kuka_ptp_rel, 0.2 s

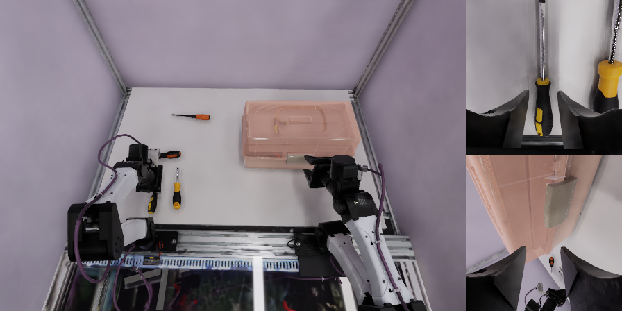R joints 10 30 33 -39 4 93, 224 -241 193, 81 6 -58, -58 -5 -82, 46. L joints 3 66 30 -35 3 4, 193 320 34, 33 0 -94, 0 -100 0, 39. Camera -205 -8 944, 52 2 -85, 3 -100 -1

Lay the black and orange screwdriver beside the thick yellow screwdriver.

R: GRIP(46.2)
L: PTP_REL {A1 0.52, A2 -0.94, A3 3.69, A4 -4.34, A5 0.36, A6 0.37}
L: GRIP(58.1)
